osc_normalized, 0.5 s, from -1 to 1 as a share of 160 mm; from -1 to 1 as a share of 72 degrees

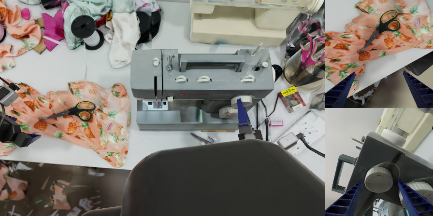R 279 -229 237, 100 -5 -2, -4 -44 -90, 75. L 315 410 161, 15 -24 -96, -63 -77 9, 102. Camera 136 15 850, 26 -3 -97, -13 -99 0

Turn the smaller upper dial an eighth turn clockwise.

[0.003, -0.001, 0.001, 0.000, 0.000, 0.000, 0.16, 0.000, 0.000, 0.000, 0.000, 0.000, 0.000, -0.99]
